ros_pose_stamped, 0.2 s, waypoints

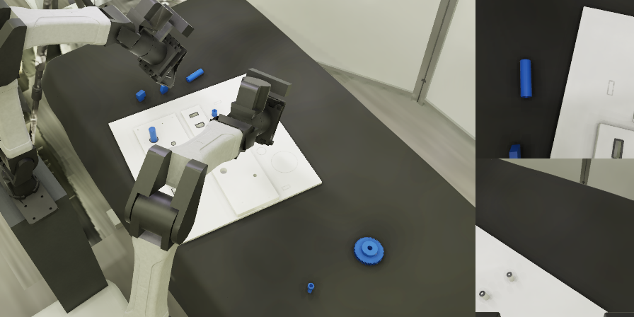R 491 -19 94, 74 31 -59, 38 -93 0, 17. L 401 254 91, 55 1 -83, 1 -100 0, 30. Camera -62 -598 1098, 37 45 -81, 78 -63 0
right_pose: {position: {x: 0.4906, y: -0.0189, z: 0.0936}, orientation: {x: -0.876, y: -0.172, z: -0.442, w: 0.087}}
right_gripper: {position: 0.0173}
left_pose: {position: {x: 0.4011, y: 0.2537, z: 0.0905}, orientation: {x: -0.958, y: -0.003, z: -0.288, w: 0.002}}
left_gripper: {position: 0.0301}

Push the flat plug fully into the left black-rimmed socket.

right_pose: {position: {x: 0.5088, y: 0.0357, z: 0.0836}, orientation: {x: -0.869, y: -0.223, z: -0.429, w: 0.106}}
right_gripper: {position: 0.0000}
left_pose: {position: {x: 0.3699, y: 0.2915, z: 0.0745}, orientation: {x: -0.961, y: -0.038, z: -0.272, w: 0.012}}
left_gripper: {position: 0.0307}
